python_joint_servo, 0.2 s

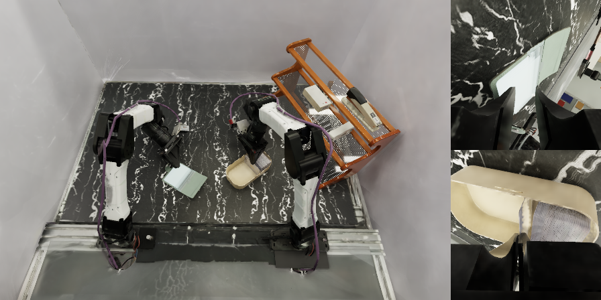R joints 22 117 92 -71 -18 -18, 291 -145 64, -21 24 -95, 60 -73 -32, 1. L joints -8 131 91 -77 46 33, 286 154 31, -40 -67 -62, -30 -55 78, 23. Camera -179 -40 931, 51 0 -86, 1 -100 1
right.servo_j([0.381, 2.050, 1.609, -1.243, -0.308, -0.318])
right.gripper.move(0.001)
left.servo_j([-0.138, 2.289, 1.593, -1.342, 0.802, 0.580])
left.gripper.move(0.023)

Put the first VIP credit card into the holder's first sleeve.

right.servo_j([0.404, 2.013, 1.651, -1.296, -0.257, -0.279])
right.gripper.move(0.000)
left.servo_j([-0.140, 2.290, 1.591, -1.332, 0.784, 0.586])
left.gripper.move(0.022)
